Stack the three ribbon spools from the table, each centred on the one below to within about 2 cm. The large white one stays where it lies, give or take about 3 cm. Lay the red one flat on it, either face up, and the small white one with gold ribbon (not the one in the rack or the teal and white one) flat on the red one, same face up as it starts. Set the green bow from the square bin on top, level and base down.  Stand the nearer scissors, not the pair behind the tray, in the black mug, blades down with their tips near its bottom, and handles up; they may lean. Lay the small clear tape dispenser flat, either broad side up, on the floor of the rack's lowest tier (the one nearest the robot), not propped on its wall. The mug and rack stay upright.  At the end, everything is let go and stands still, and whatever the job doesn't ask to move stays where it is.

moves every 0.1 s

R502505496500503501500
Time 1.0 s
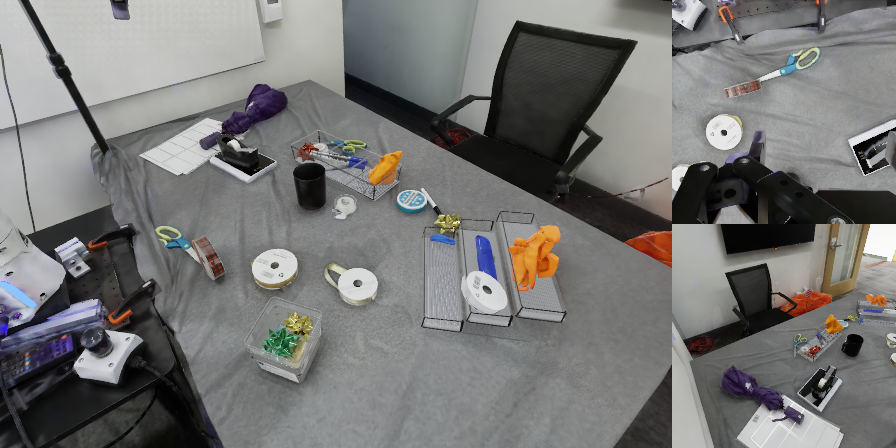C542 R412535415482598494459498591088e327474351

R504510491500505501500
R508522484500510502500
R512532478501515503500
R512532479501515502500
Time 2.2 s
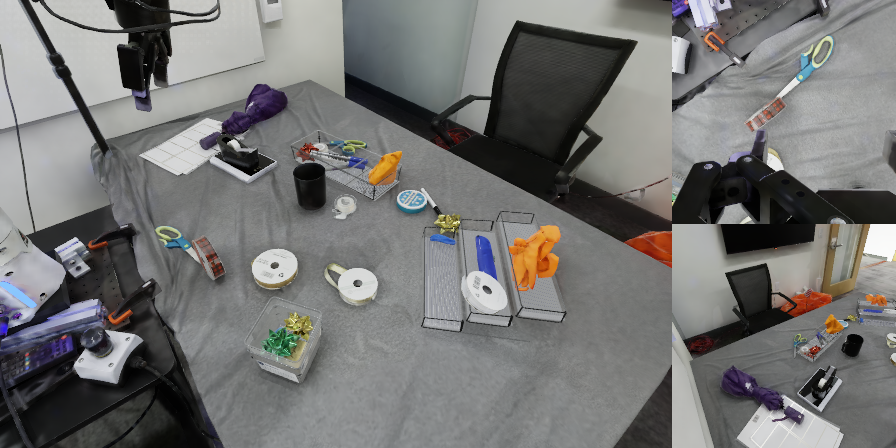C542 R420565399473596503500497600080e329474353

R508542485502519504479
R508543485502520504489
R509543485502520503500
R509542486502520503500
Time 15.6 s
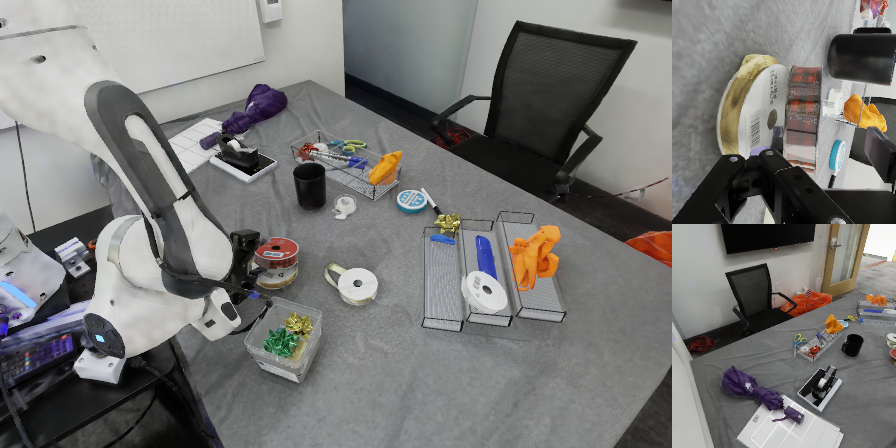C542 R457638381536547581519412542069e399496358

R501500500500500500524
R501501500500500500515
R501501500500500500505
hold
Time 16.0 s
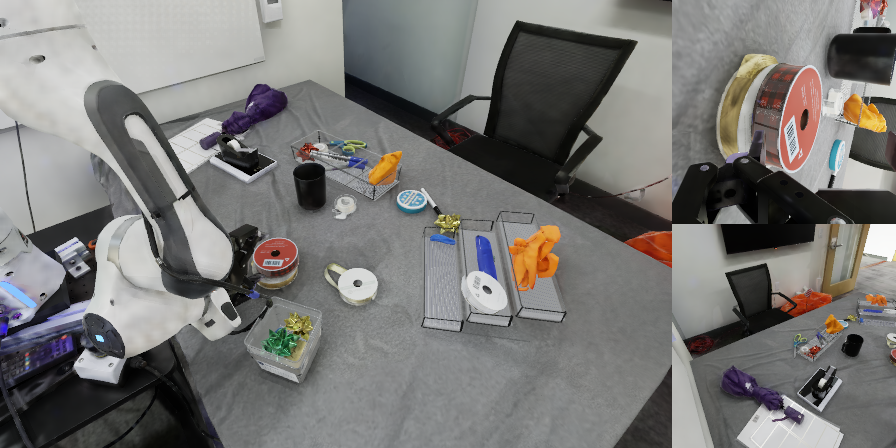C542 R457638381536547581519412542088e399496358

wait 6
R500501497
R498501494
R496495488498500501500
R494489484496499502500
R500475486491498504500
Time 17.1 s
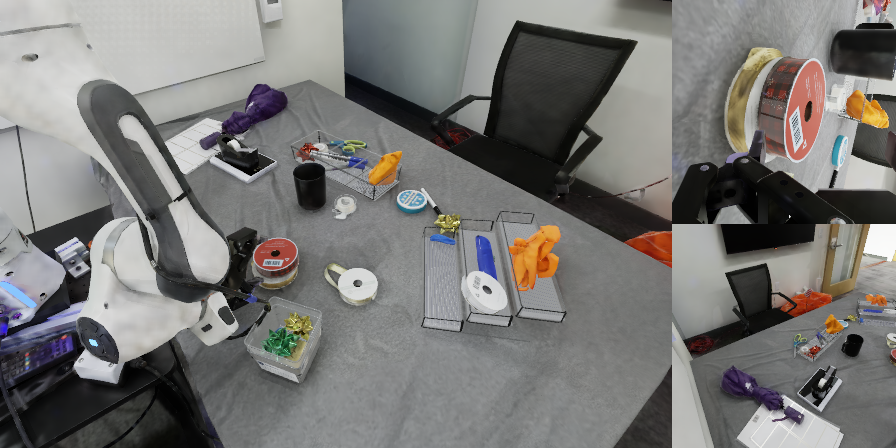C542 R457637378536548580520413544088e397495358

R506461489486497505500
R521453499480496507500
R532450508477496507500
R539461514478496507500
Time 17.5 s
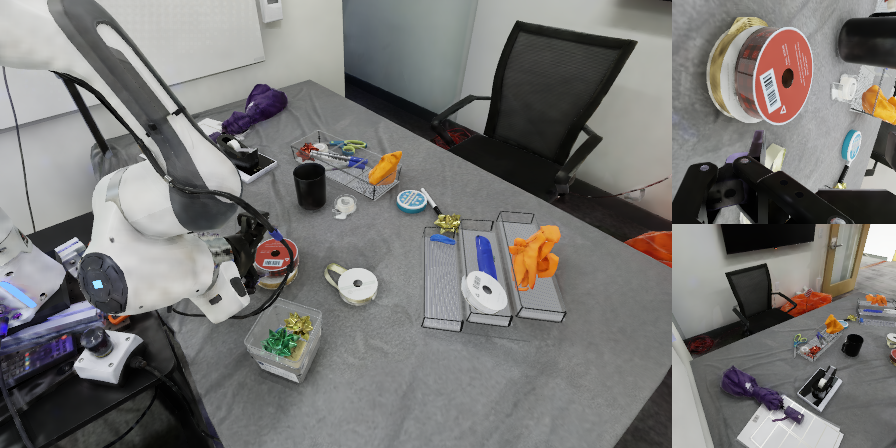C542 R465626376530564570524423559088e387486361

R543474514480496507500
R540489509482496506500
R541504505482497506500
R544512503482497507500
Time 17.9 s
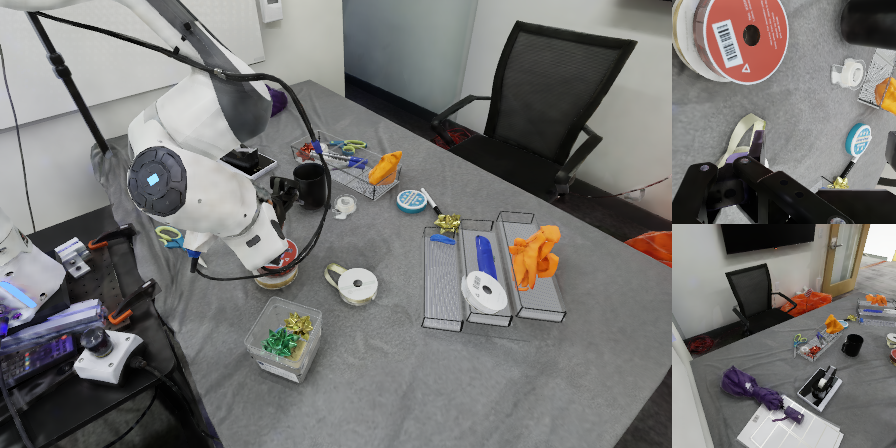C542 R477618380525577559526436572088e383484367

R545518503482497507500
R548524503482496507500
R550530502481496507500
R549532501482497507500
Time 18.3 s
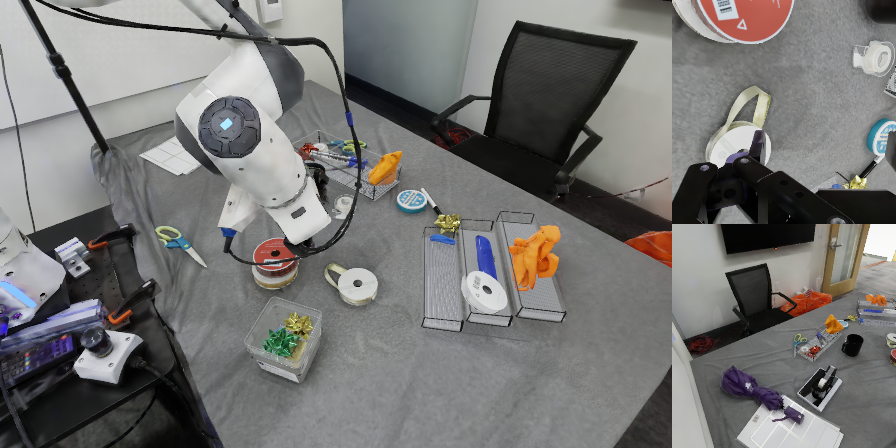C542 R488621382518587546528450582088e389488372

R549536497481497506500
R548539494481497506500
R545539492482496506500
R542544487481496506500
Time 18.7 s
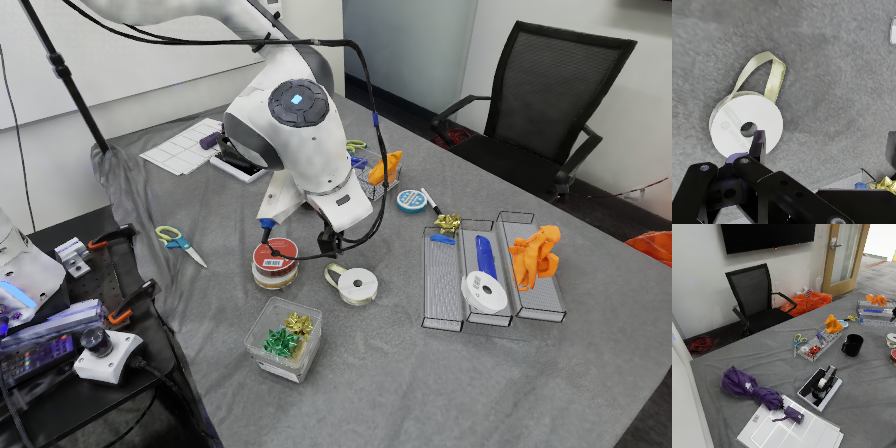C542 R500628381512594532528466590088e398497378

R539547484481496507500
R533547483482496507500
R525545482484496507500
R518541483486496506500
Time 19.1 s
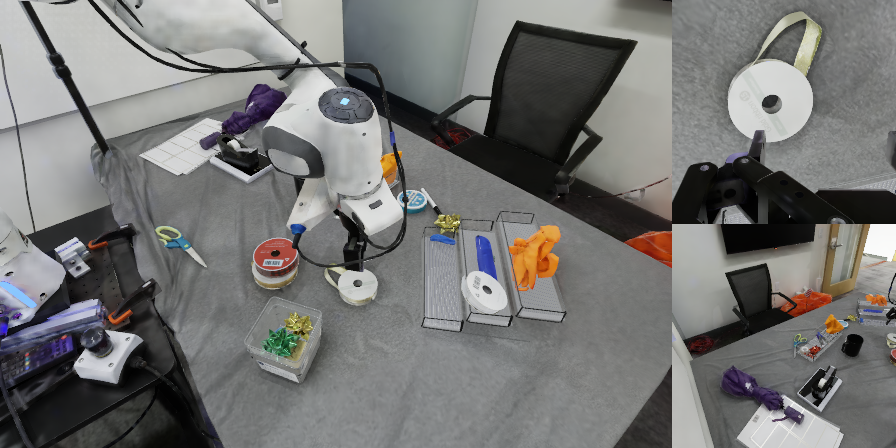C542 R509638377507598516528482594088e406509384

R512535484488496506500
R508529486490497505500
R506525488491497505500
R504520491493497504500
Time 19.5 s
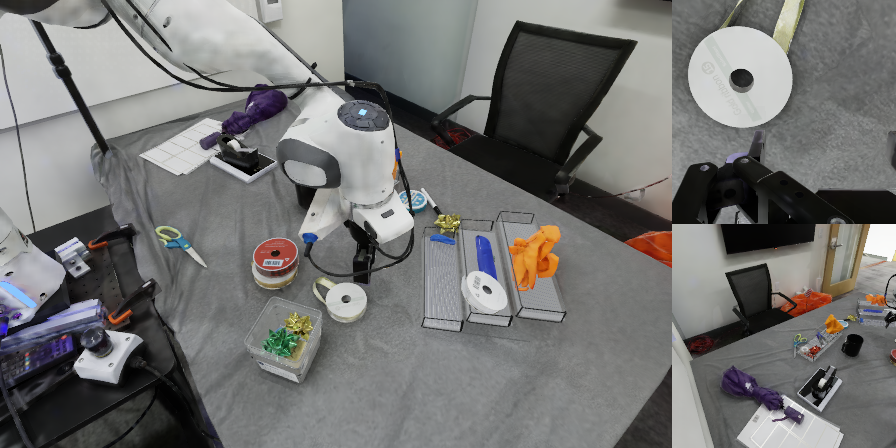C542 R511644373504600508527491596088e409515386

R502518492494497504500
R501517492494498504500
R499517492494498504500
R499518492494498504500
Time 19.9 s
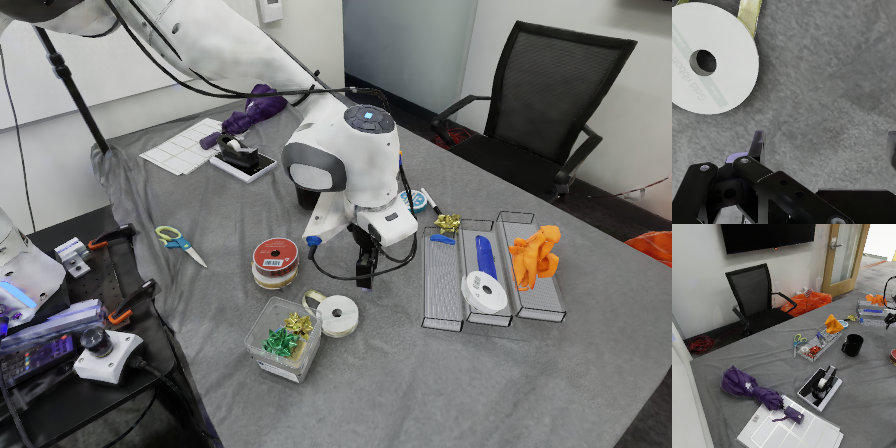C542 R512646371503600504527495596088e411518387

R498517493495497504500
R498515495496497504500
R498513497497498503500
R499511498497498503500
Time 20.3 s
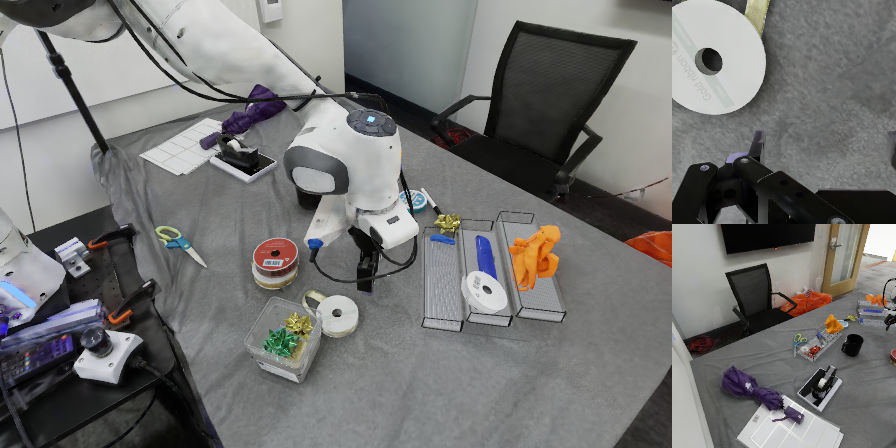C542 R512648370502600502526497596088e411520388

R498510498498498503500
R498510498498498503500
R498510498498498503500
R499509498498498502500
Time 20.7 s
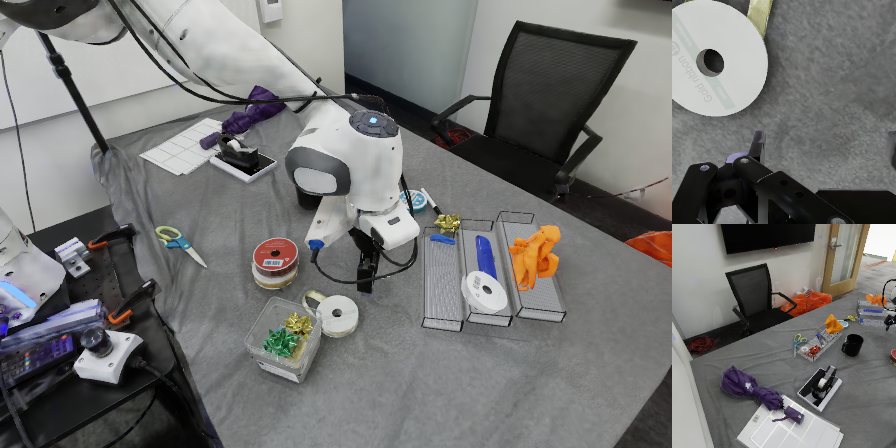C542 R511649370501600501525499597088e412521388

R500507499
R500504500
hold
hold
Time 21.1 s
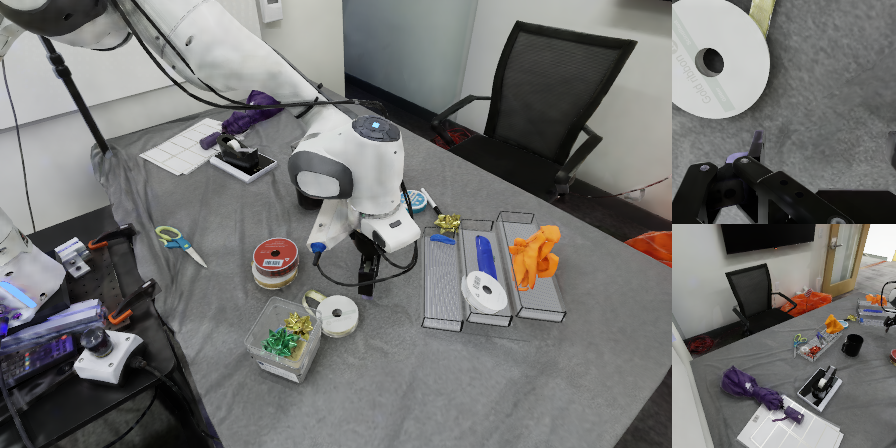C542 R511651370500600500524500597088e412522388

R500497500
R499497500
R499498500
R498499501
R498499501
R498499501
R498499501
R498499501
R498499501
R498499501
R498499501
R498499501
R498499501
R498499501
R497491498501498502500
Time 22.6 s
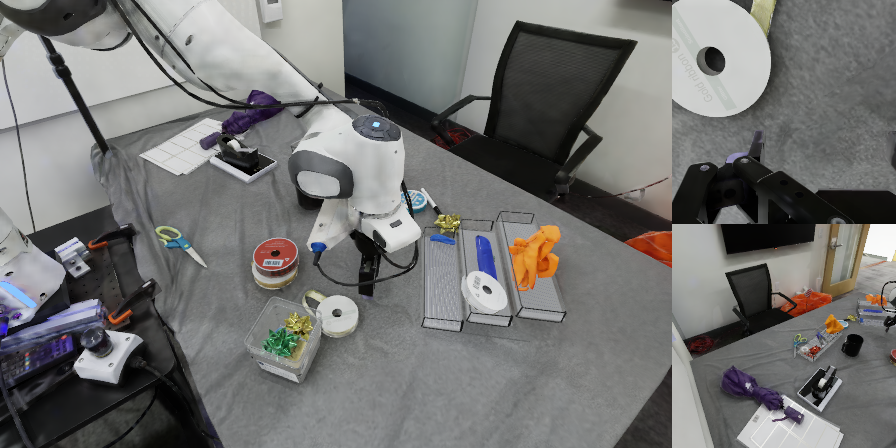C542 R511651369500600500524500597088e412522388

R496484496501496503500
R490478484501491507500
R485475473502487510500
R487480473502489508500
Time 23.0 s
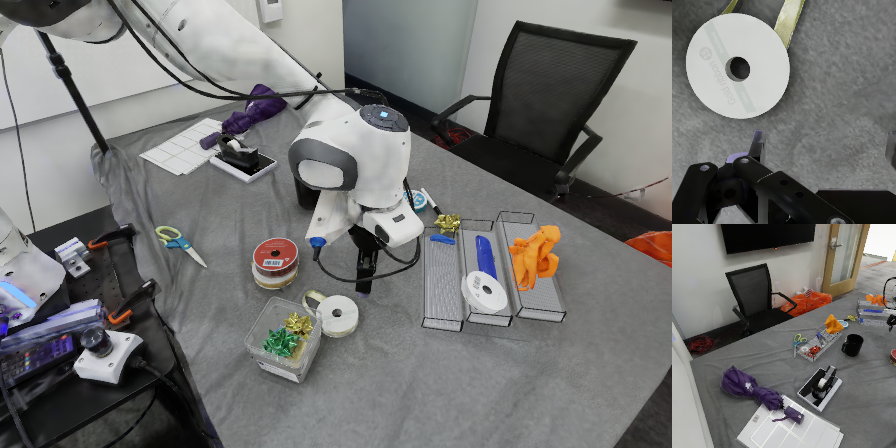C542 R508645366492600499518502598088e411519386

R489493472503489507500
R490504475503489506500
R490512479502489506500
R493515482502490505500
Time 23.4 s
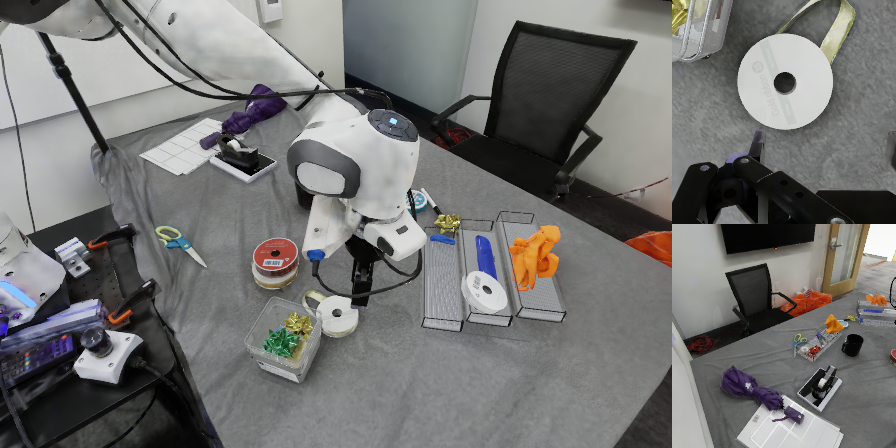C542 R503644359485599500510501600088e412518382

R496516486501491504500
R499515489501493503500
R501515491501494502500
R503515492501495502500
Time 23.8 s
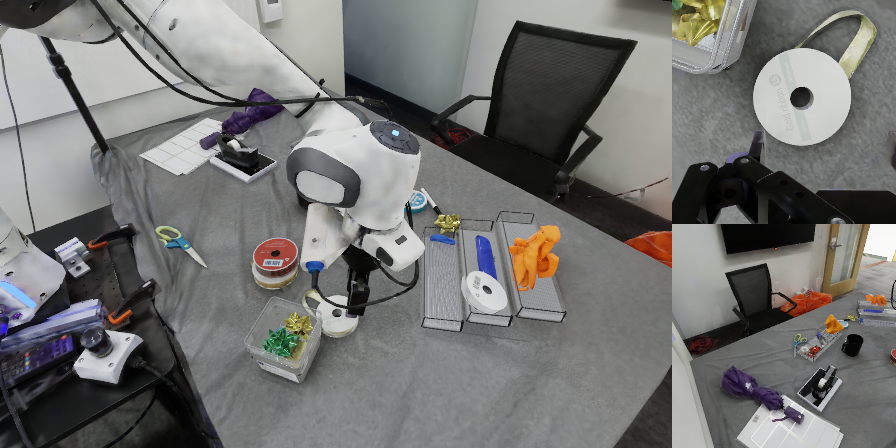C542 R500646356481598500505501600088e413518381

R504515492501495502500
R504515491501494502500
R505516491501494501500
R507514492501495501500
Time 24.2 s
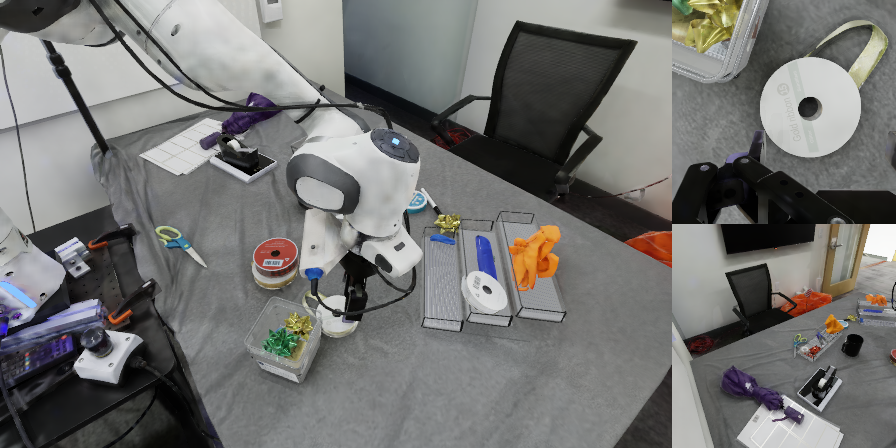C542 R498648355479598500503501600088e413519380

R508512494501496500500
R510510495501496500500
R510509496501497500500
R511509496501497500500
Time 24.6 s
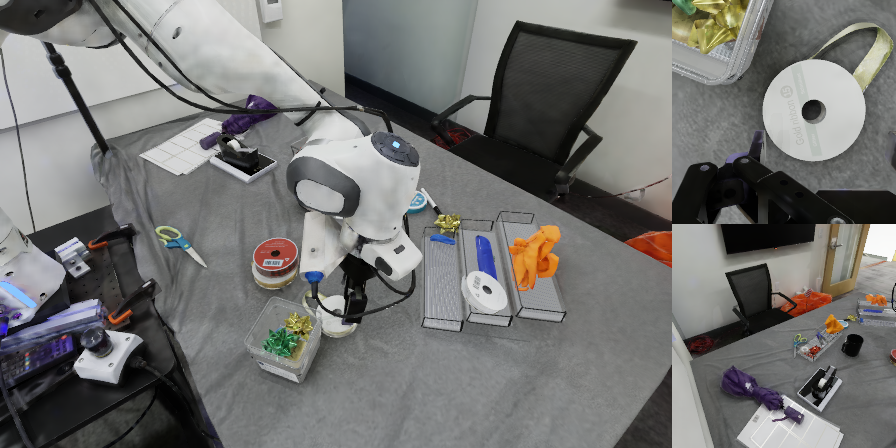C542 R498648354479598500501501600088e414520380

R510509496501497500500
R509508496
R507506497
R505503499
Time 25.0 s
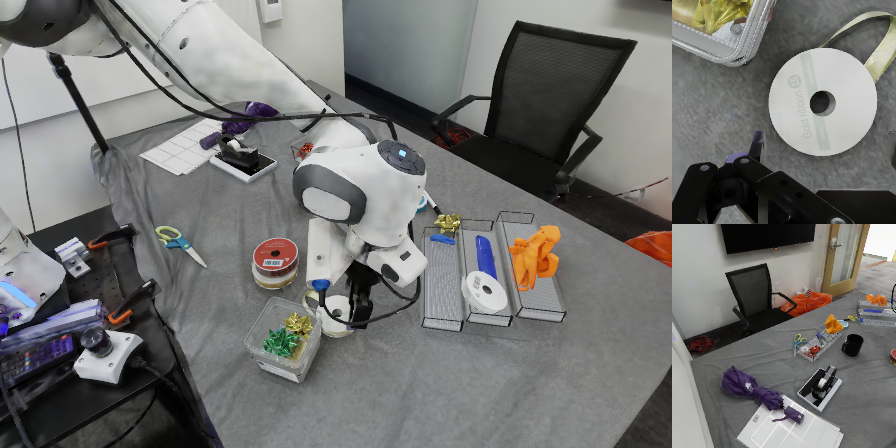C542 R500651353478598500499500600088e415523379

R503500501
R501498502
R499498502
R498498501
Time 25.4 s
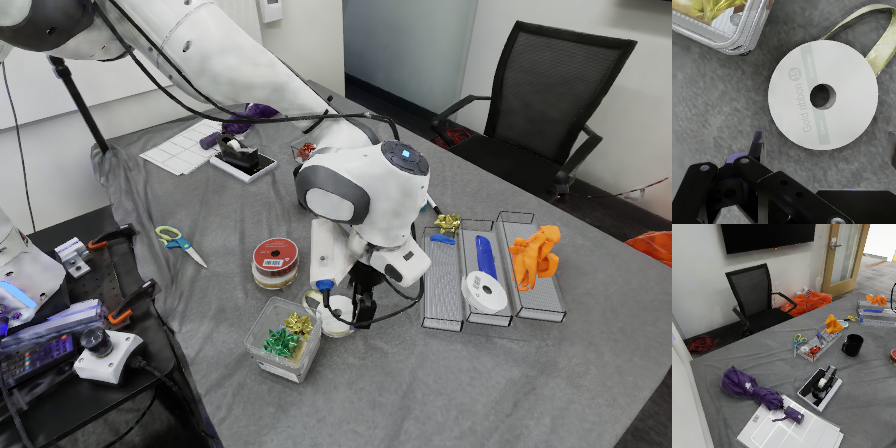C542 R501651353478598500499500600088e416524379

R498499500
R498499500
R498499500
R498499500
R498499500
R498499500
R498499500
R498499500
R498499501
R498498501
R499498501
R499498501
R499498501
R499503501
R500509501
R499516501
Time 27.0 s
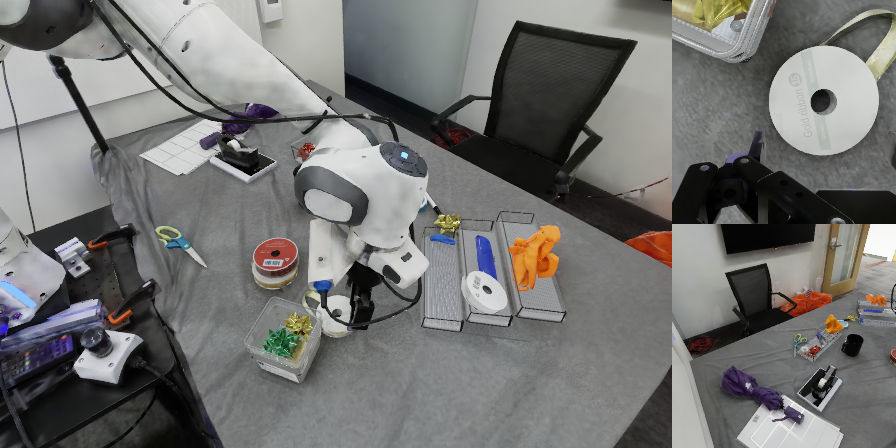C542 R500651353478598500499500600088e415523379

R499522501
R501520500
R499518499
R497514498
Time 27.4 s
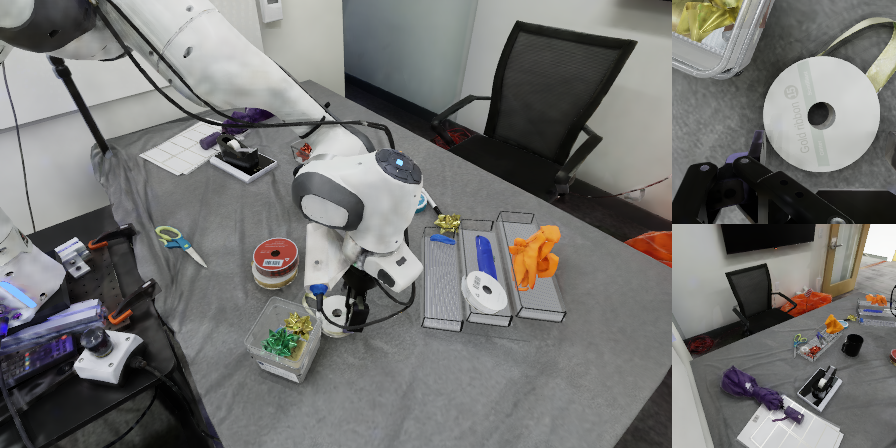C542 R497654354477597500499500600088e416524379

R496512498
R496509499
R495507500
R495504501
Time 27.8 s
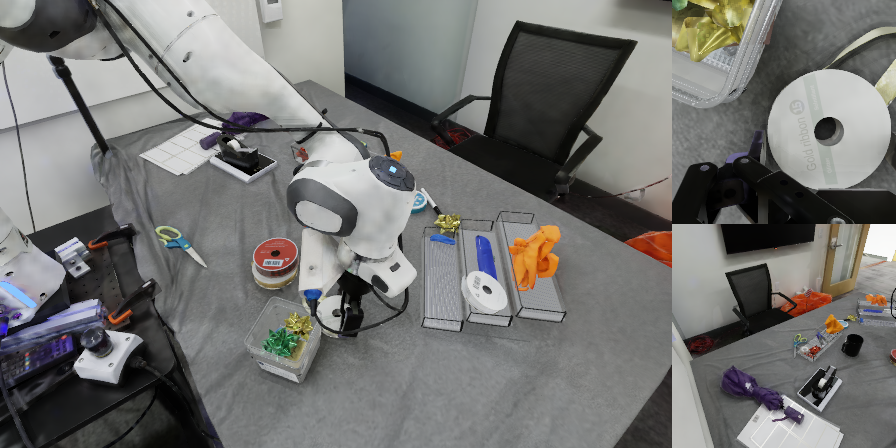C542 R495657353477597499500501600088e415524379

R494502502
R495501502501500497500
R498500502501500497500
R500500502501500497500
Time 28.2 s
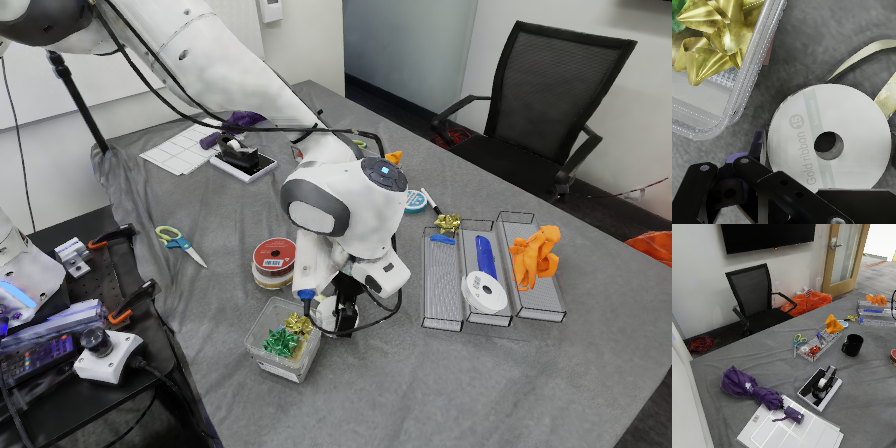C542 R493657353477597499500501600088e415522380

R502501502
R503501502
R504502502
R503502502
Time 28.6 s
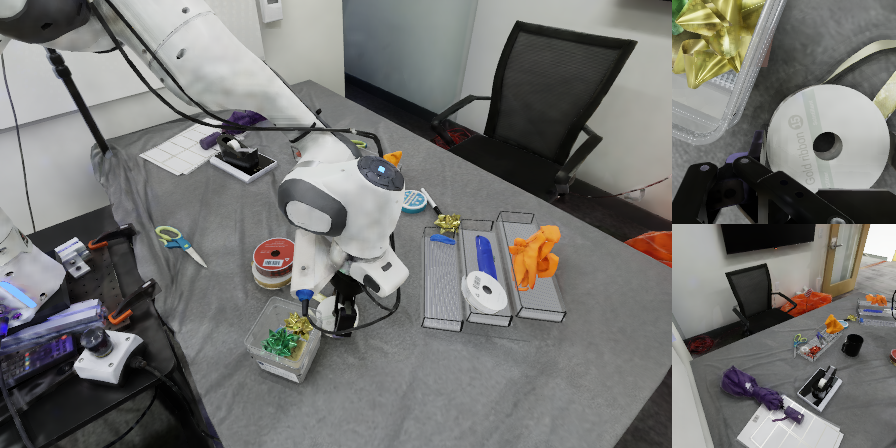C542 R493657353478598499500500600088e414521380

R502501501501499499460
R502501501501500499460
R501500500500500500460
R501501500500500500460
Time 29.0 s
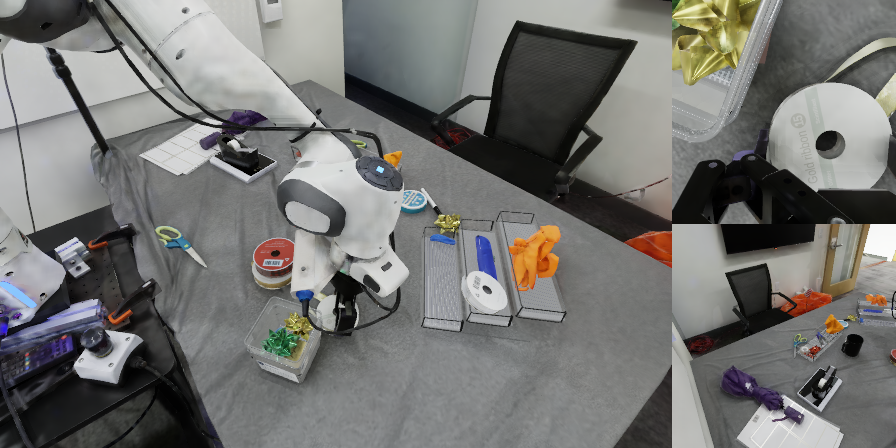C542 R494657353479598500499500600082e414521380

R500501500500500500460
R500501500500500500460
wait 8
R500496499
R500492499
R497479503500498500490
R493465507500496500490
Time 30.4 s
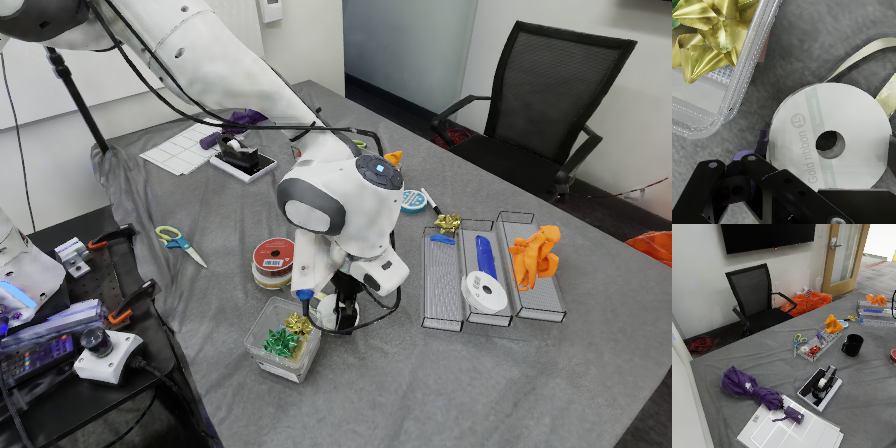C542 R494656354480598501499499600082e413520380

R482452517500491501490
R470442525499487501490
R461447530498486502490
R456455531498487502490
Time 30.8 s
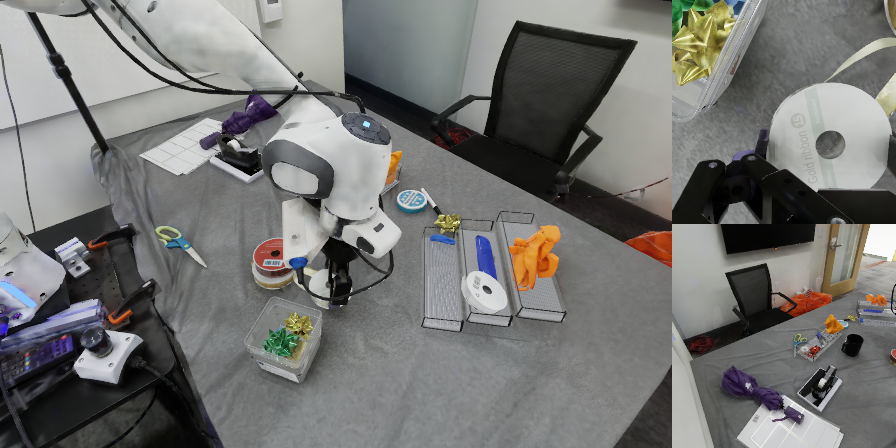C542 R489643362481598499488499599082e407509383

R455464529498487502490
R466476516498491501490
R467482515498491501490
R467486515498491500490
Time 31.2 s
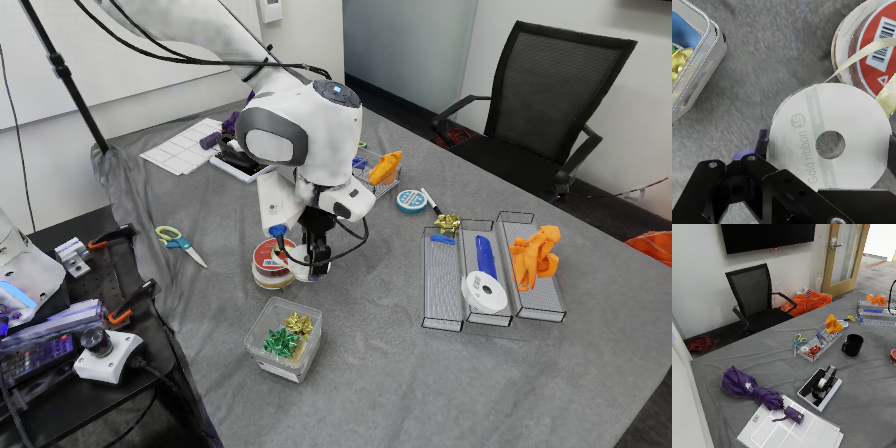C542 R479637372480598498478498598082e398500386

R465486520498489500490
R473487516498491500490
R473491519498491500490
R472495520498491499490
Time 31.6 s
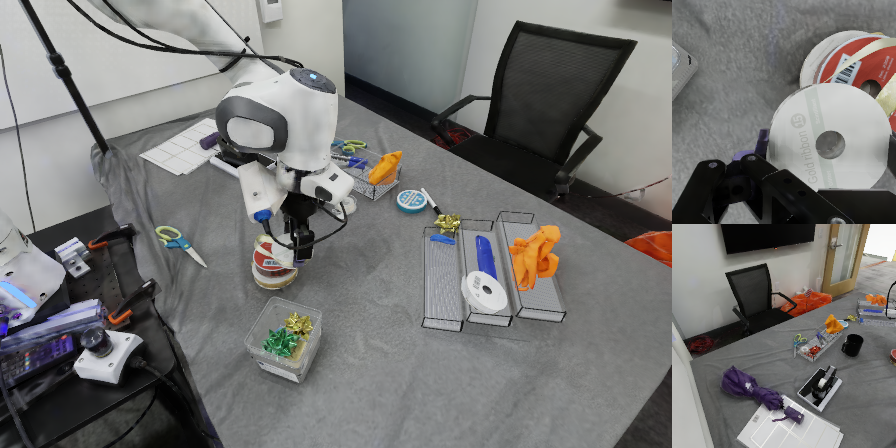C542 R471636379480598495469498595082e392495387

R471499521498490499490
R477499516498492499490
R481502512498493499490
R487505508498494499490
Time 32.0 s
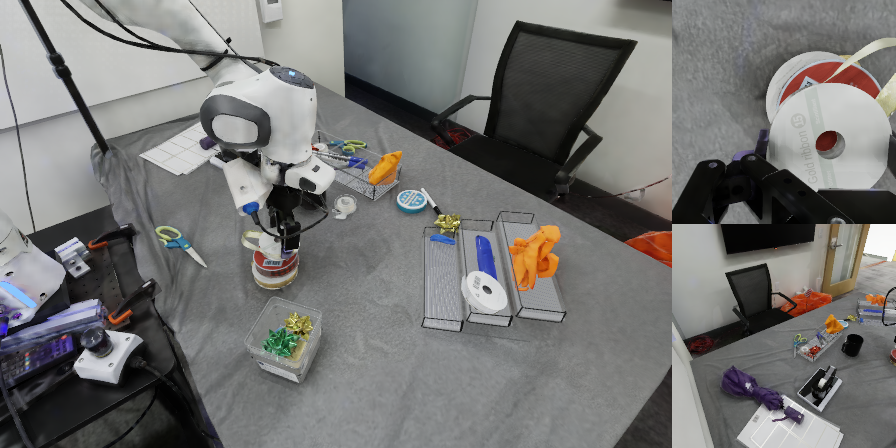C542 R463638386481598493462499592082e389493389

R490506505499495499490
R492506504499495500490
R496503501498497500490
R500503499
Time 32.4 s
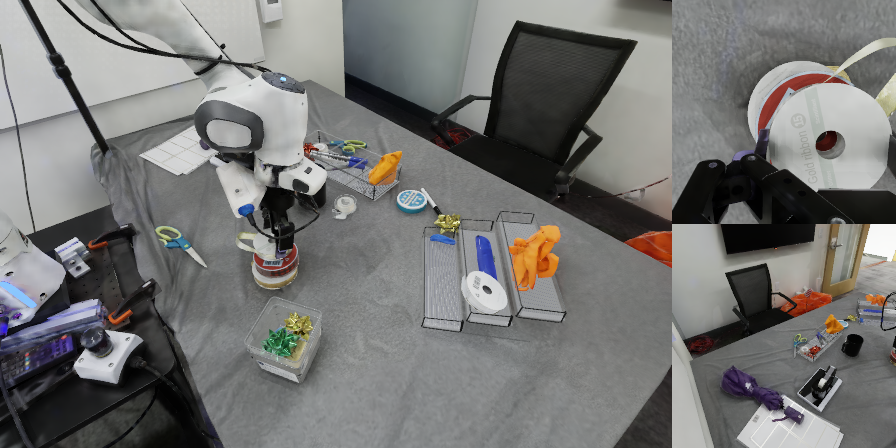C542 R460641388480598493458498591082e388493390

R503504497
R504506496
R504508496
R505508496
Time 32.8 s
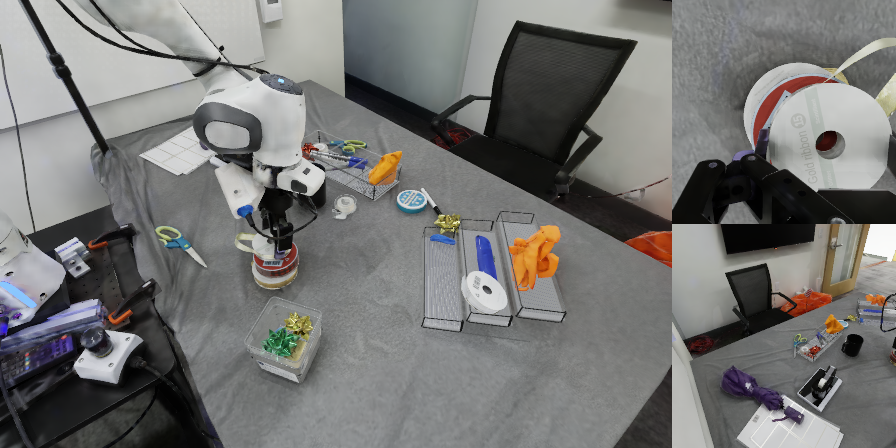C542 R459642389481598493458498591082e388493390

R506509496
R506510496
R507508495
R507506495
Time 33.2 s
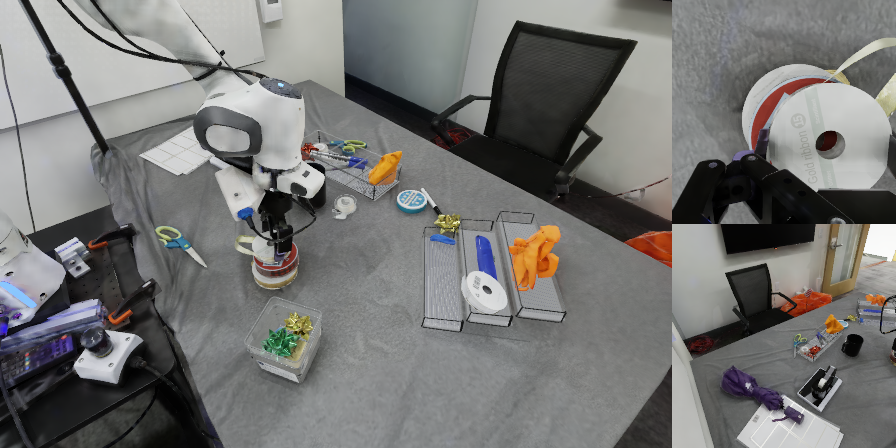C542 R458644389481598492457499590082e389494391

R507504496
R508503496
R508503496
R507502497
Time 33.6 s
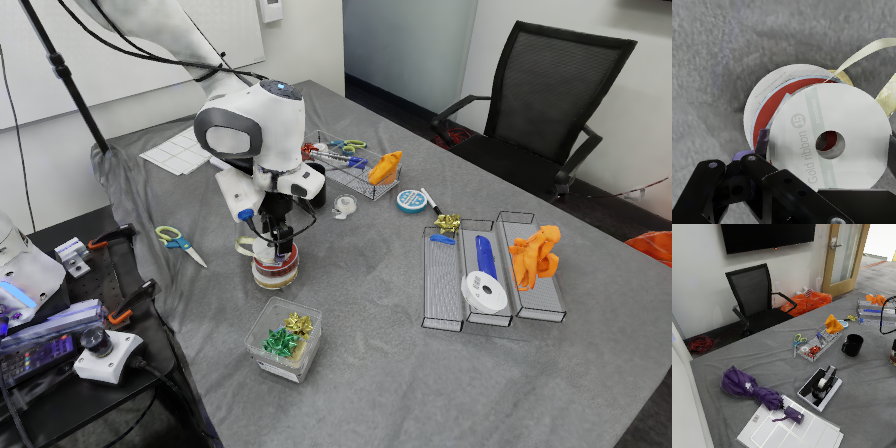C542 R459644388481598492457500590082e389494391

R507502497
R505501498
R503501499
hold
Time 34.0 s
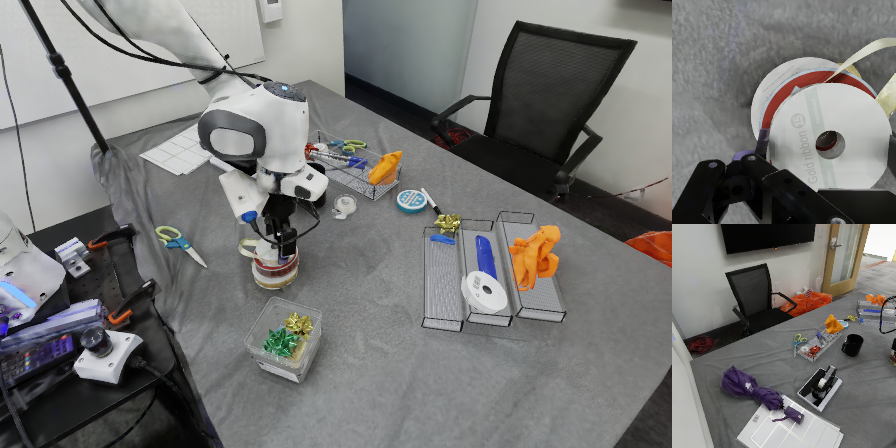C542 R461645387481598491458500591082e390495391

hold
R498499501
R498499501
R498499501
R498499501
R498499501
R498499501
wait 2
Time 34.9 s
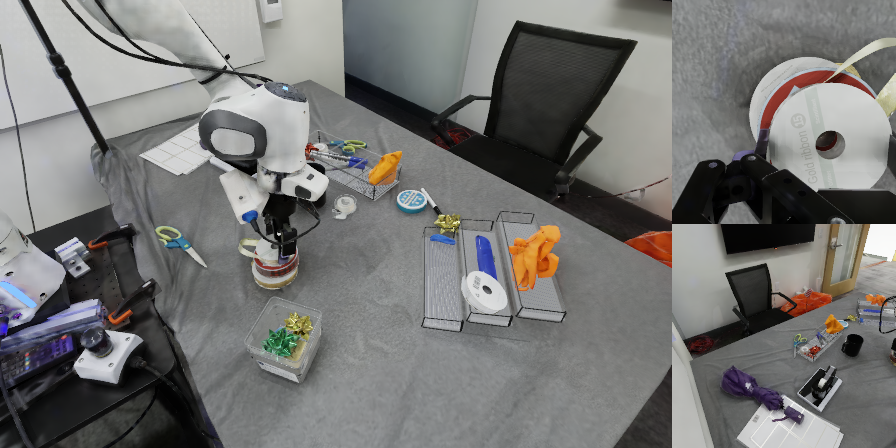C542 R460645388481598491457500590082e391495391

hold
hold
R500499500500500500514
R500499500500500500506
R500499500500500500506
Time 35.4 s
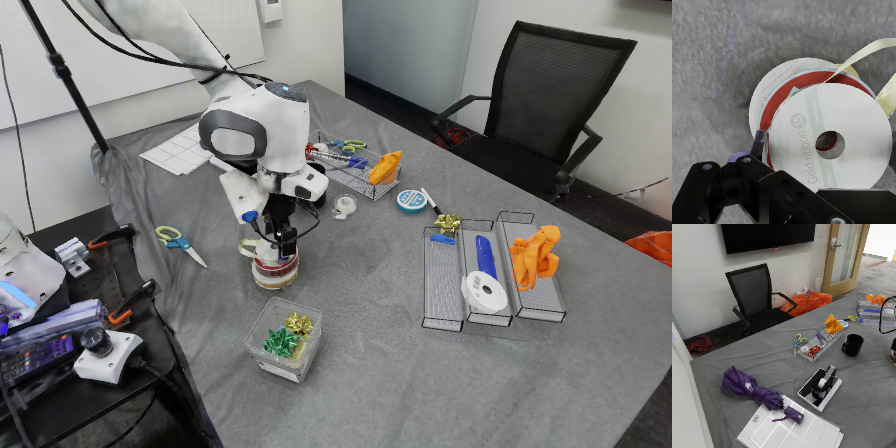C542 R460645388481598491457500590087e391495391

hold
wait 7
R500495499
R500491499
R501481492501499499500
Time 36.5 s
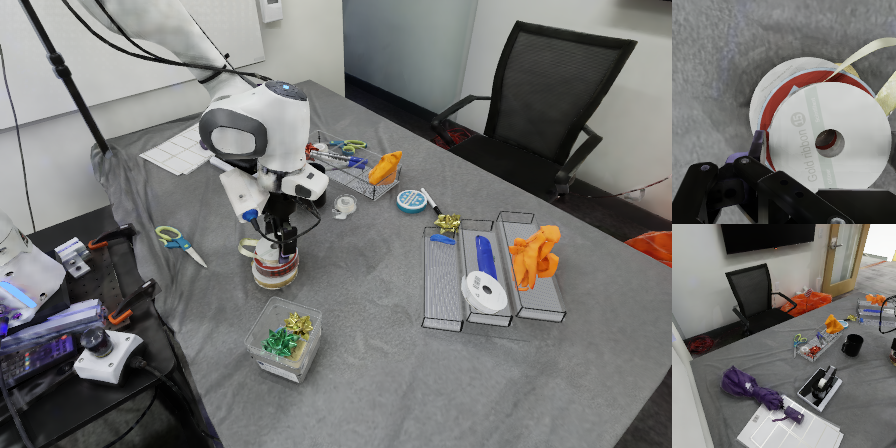C542 R461644388481598491457500590088e390495391

R502473485
R503469472502498497500
R502469463503498496500
R500473460504497496500
